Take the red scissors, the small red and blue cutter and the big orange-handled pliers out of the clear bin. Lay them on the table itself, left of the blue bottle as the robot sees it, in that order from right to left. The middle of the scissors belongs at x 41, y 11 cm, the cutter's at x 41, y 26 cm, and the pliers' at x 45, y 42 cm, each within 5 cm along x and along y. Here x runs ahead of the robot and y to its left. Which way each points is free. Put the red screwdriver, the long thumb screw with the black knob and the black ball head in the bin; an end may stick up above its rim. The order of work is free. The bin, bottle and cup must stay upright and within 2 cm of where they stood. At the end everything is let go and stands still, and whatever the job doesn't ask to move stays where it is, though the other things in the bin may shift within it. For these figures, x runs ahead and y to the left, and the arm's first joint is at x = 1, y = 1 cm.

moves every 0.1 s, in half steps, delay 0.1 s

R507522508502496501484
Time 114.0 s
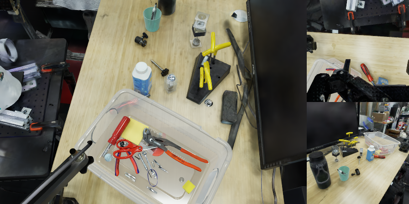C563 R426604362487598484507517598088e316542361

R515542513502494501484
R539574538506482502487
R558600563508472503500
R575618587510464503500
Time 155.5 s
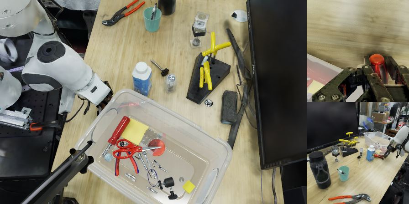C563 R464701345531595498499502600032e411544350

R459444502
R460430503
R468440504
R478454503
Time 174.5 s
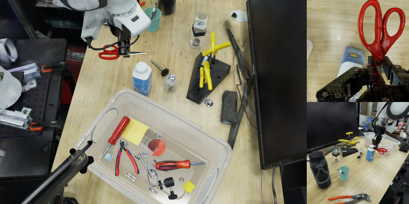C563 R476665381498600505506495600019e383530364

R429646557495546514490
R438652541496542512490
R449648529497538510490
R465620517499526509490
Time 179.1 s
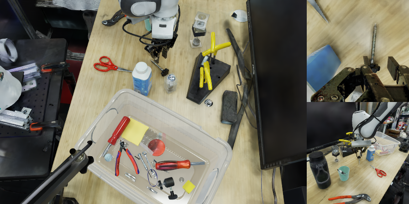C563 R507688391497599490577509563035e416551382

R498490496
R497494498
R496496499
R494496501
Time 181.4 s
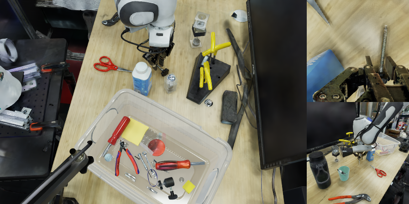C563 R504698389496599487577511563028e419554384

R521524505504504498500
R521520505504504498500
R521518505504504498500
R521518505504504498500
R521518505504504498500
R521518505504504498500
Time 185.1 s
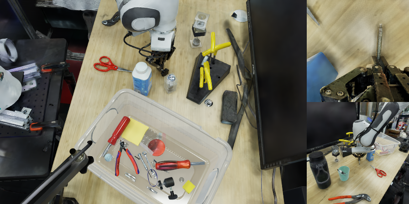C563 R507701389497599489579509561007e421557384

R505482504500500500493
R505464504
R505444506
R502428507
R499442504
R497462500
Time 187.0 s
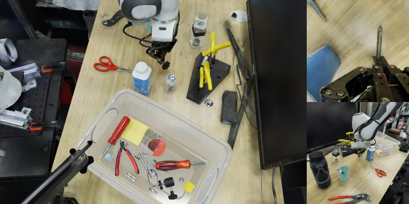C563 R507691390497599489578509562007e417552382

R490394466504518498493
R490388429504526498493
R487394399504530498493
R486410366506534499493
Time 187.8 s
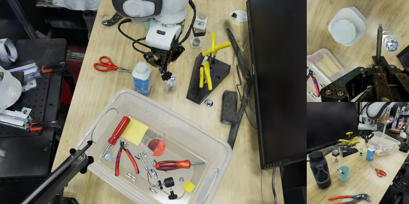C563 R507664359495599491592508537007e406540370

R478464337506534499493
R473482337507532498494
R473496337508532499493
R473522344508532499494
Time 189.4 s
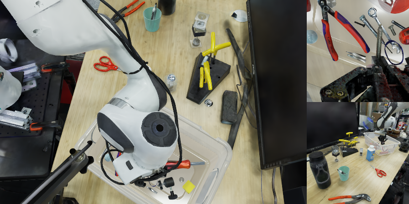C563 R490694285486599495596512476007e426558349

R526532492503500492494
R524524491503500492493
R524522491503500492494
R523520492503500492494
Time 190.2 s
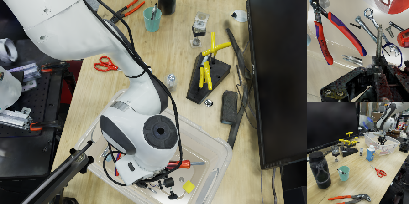C563 R491697285487599495596511475007e427560349

R510514493
R505508496
hold
R502496501
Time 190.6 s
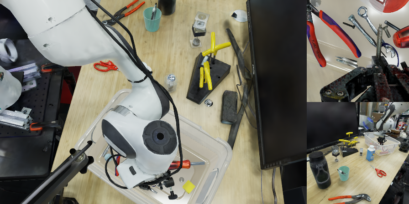C563 R493700283489599495597509476007e428562347

R500496503
R499496502
R498496503
R498496503
R498496503
R496496502
R496496502
R498496503
R496496502
R496496502
R496496502
R496496502
R496498502
R496498502
R495498504
R496500502
R496500502
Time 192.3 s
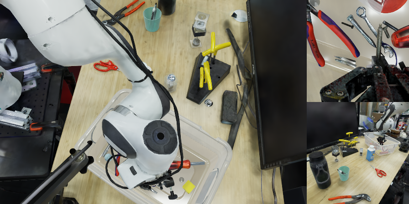C563 R494699283490599495597509476007e428562347

hold
hold
hold
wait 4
R502500497500500500522
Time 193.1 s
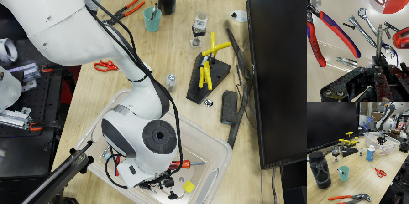C563 R493699284490599496597509476007e428562347

R504500495500500500522
R504498495500500500520
R504498495500500500511
R505480496
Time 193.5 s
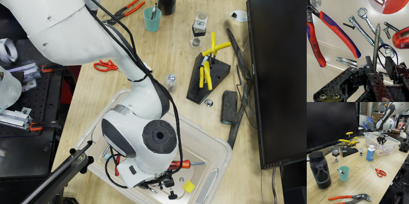C563 R493699284490599496597509476028e428561347

R507462498
R503444502500494500500
R499430509500488500500
R483444520503472500500
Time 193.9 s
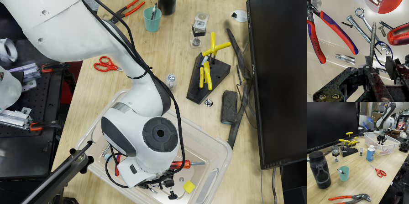C563 R495694284491600495597507477029e426559348

R469462529504458498500
R453480537505444496500
R448490544504434495500
R451492543503432492500
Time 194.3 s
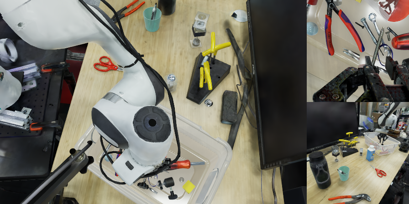C563 R492688288493600496600507498029e421553349

R454490543503434492500
R461486533501442491500
R468484524500450490500
R479486512499468492500
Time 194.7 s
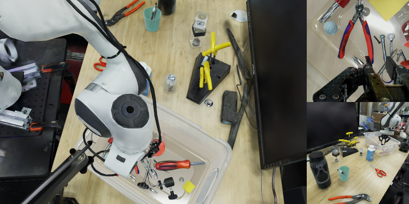C563 R485688295497600497595504530029e415547349

R489488502499482494500
R499492494498492496500
R504496491497496498500
R507498488
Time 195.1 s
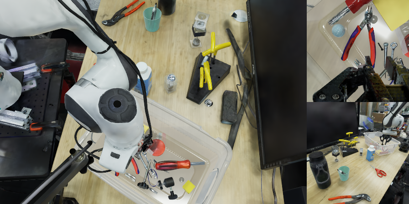C563 R482687297499600498592502539029e411544349

R507500488
R505500489
R504500491
R504500495
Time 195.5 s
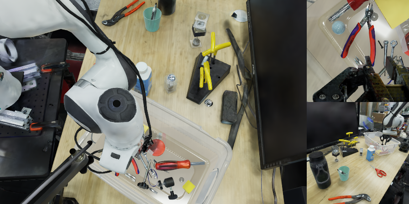C563 R483687296500600497591502540029e411544348

hold
hold
hold
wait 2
R502526497500500500500
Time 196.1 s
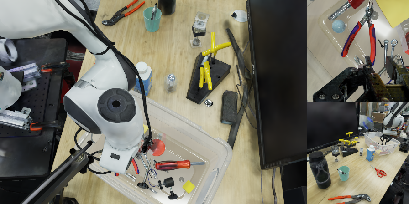C563 R483687296500600496591502541029e411544348

R505552494500498500500
R505574494
R503590492
R503582492
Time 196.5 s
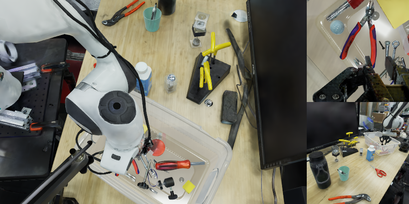C563 R483691296500600496591502540029e413546347

R506566492
R509546491
R510532493
R510520493
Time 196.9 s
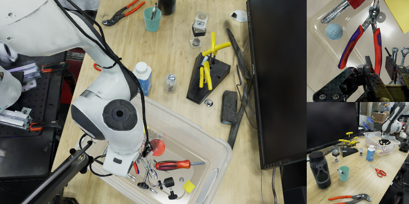C563 R482699295499600495592503540029e418550345

R509516494
R506514495
R505514496
R504514498
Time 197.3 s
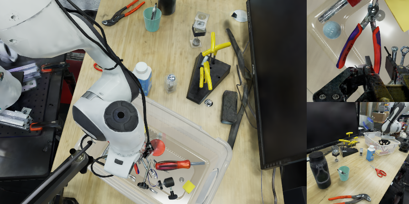C563 R483700295499600495592502540029e418551345

R504514498
R502514497
R502510497
R502506497
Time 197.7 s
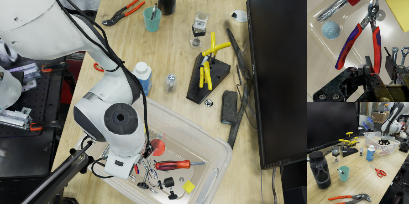C563 R483701295500600496591502541029e419552345

hold
hold
hold
hold
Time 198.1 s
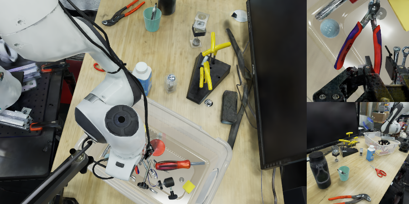C563 R483702294500600496591502541029e420553344

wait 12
R499498502500500500472
R500500500500500500472
R500500500500500500475
R500498500500500500485
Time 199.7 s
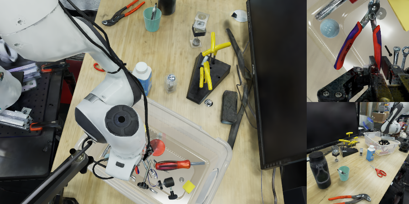C563 R483702294500600496591502541014e420553344

R500498500500500500488
R500498500500500500488
R499478504500500500488
R501460508
R504440518
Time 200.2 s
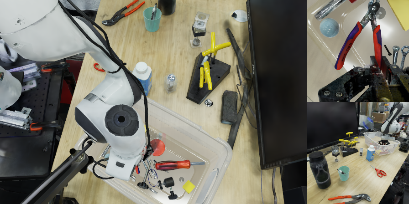C563 R484701294501600496591501541013e419552345

R502430528
R492444529
R486464522501502506490
R478486513500502507490
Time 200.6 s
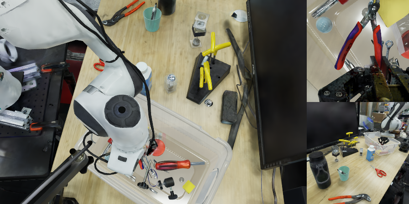C563 R487693297503600497591498542013e416548346

R476498505499502509490
R478502503499502509490
R480502503497502508490
R488500503
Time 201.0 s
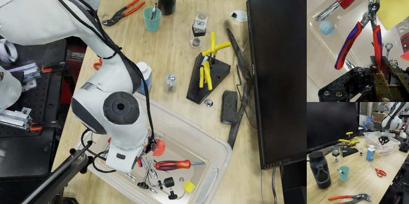C563 R486692298502600497591500542013e414547347

R493498502
R498496503
R500496500
hold
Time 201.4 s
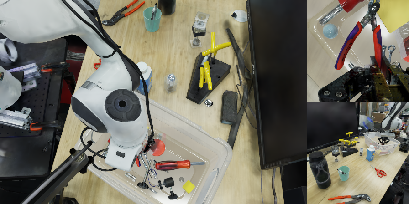C563 R485692298500600496591502541013e414547348

hold
hold
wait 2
R505480514
R511460525501498498490
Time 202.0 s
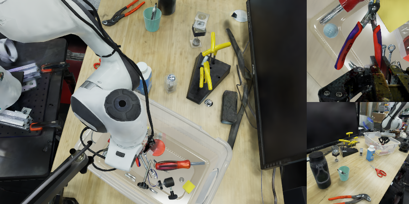C563 R485691298500600496591502541013e414546348

R524424552504492498490
R534394572505486496490
R539372593505480496490
R539362606505476496490
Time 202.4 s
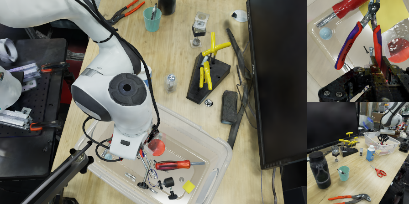C563 R489682305500600497589501546013e409542351

R527378616505474496490
R515400622504472498490
R500432639503470500490
R488456655503466500490
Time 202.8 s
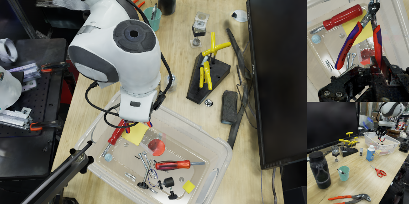C563 R493663322501600500582499558013e397535356

R480476669500466500490
R476486678500466500490
R472490680498466499490
R471492679498466499490
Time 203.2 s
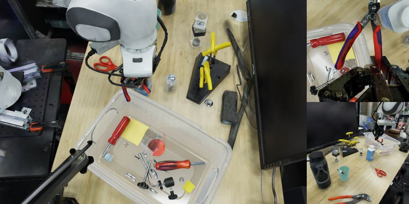C563 R491659348500600500570499572013e389532360

R468500672498466499490
R468508670500468497490
R467532664498468499490
R469552661501466498490
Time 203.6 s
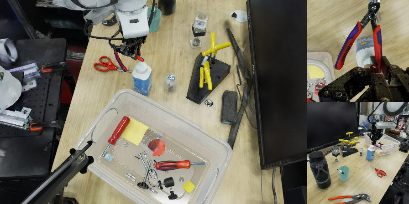C563 R484659376499600499556501583013e385531364

R471574658501464498490
R475590656501464498490
R478604655501464498490
R480610656503464500490
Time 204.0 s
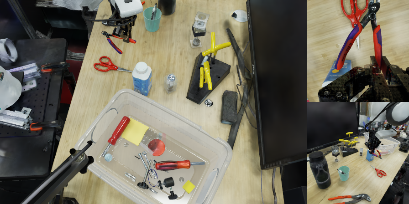C563 R476667399498600498539502592013e387532369

R480614656504464498490
R483614656504464498490
R490612642506468499490
R497612626506472499490
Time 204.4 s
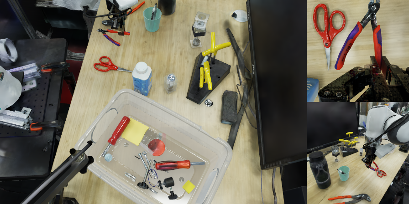C563 R469682420498600498520503598013e396536377

R509604589506484499490
R519596559506492499490
R523576537
R526560526
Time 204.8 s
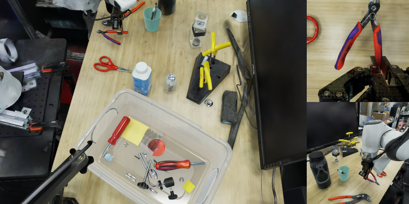C563 R466694431497600498510502599013e405543384

R525544523
R525534521
R523524519
R521520518
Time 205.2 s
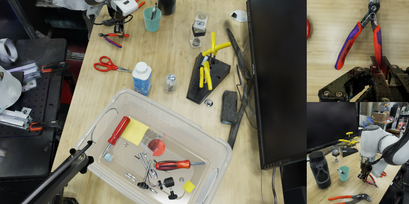C563 R466699432497600499509502600013e408546386

R520518517
R520518517
R518518516
R515516513
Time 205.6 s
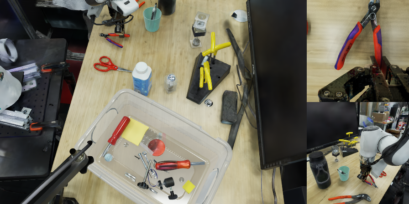C563 R467700432498600499509501600013e409547387

R510514510
R505508506
hold
hold
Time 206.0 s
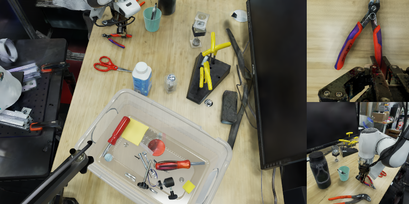C563 R469702434498600500510500599013e411549387

R500496500
R498496499
R497496498
R497496498
R497496498
R497496498
R497496498
R497496498
R497496498
R497496498
R497496498
R497496498
R497496498
R497498498
R497498498
R497498498
hold
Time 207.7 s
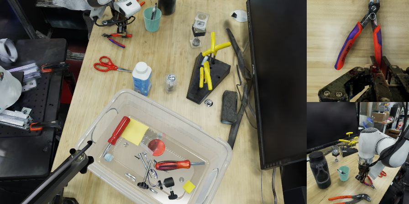C563 R469702434498600500510500599013e411549388

hold
hold
hold
hold
R502500501500500500533
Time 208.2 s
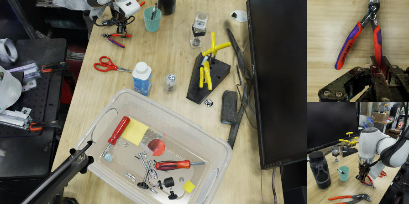C563 R469702434498600500510500600013e411549387

R503500502500500500533
R503500502500500500531
R503500502500500500522
R503482502500500500513
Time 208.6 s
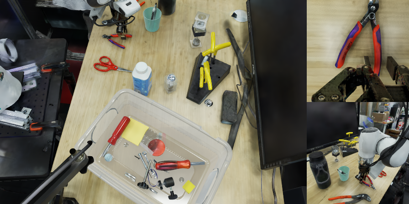C563 R469701434499600500510500600037e410548387

R503462502
R492424497
R484390491
R465370484
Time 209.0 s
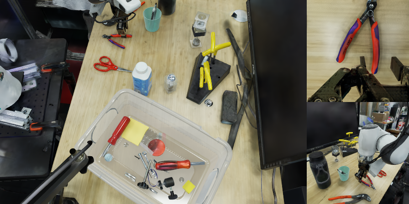C563 R470696434499600500510500599046e407546386

R449360475
R448376472
R454392471
R469432478
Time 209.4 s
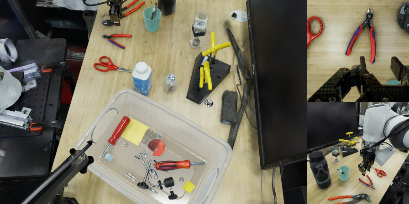C563 R465677432499600500512500599046e394536379

R483466485
R491492491
R498506496
R501508498
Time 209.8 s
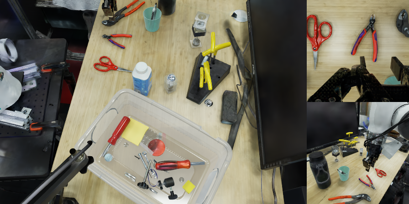C563 R462670430500600500512501599046e386532375

R503506500
R504504501
R505504504
R505504504
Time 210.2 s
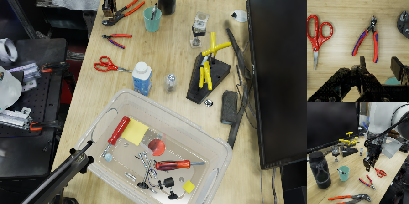C563 R462670429499600500510500599046e386532375

R504504505
R504504505
R504502505
R505502504
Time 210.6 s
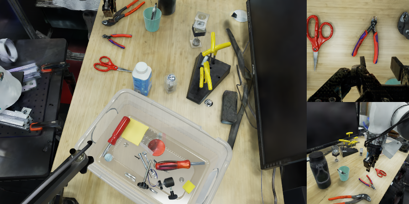C563 R462671429498600500510500600046e387532375

R505500504
R505500504
R503500502
hold
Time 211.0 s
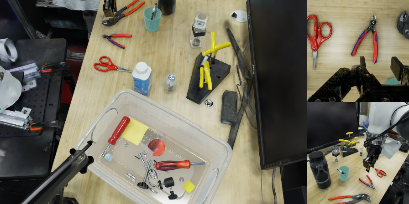C563 R462671430498600500510500600046e387533375

hold
hold
hold
hold
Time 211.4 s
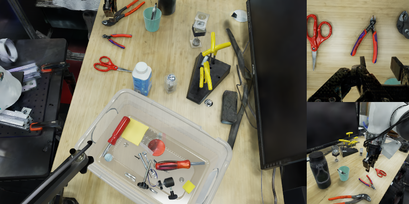C563 R462671430498600500510500600046e387533376

hold
hold
hold
hold
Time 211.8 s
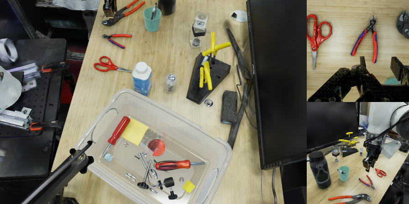C563 R462671430498600500510500600046e387533376

hold
hold
hold
hold
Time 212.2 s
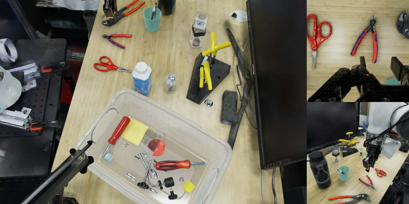C563 R462671430498600500510500600046e387533376

done
